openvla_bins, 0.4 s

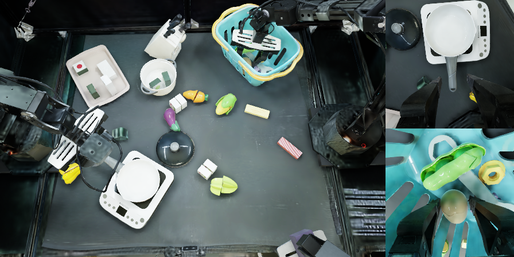R 179 -222 916, -12 37 92, 98 21 5, 42. L -226 64 673, 30 51 81, -53 79 -31, 39. Camera 806, -1 -36 -93

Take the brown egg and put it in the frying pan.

131 118 104 127 129 128 0 141 124 126 138 124 144 212
